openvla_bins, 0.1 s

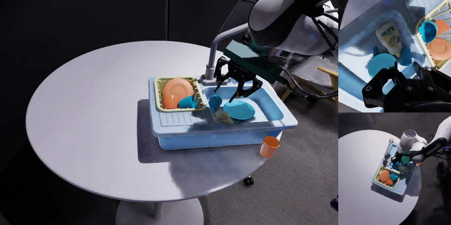R 167 -56 690, -34 66 67, -80 -58 16, 49. Camera 502, 3 -76 -65

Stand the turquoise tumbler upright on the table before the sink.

128 128 128 128 128 128 144
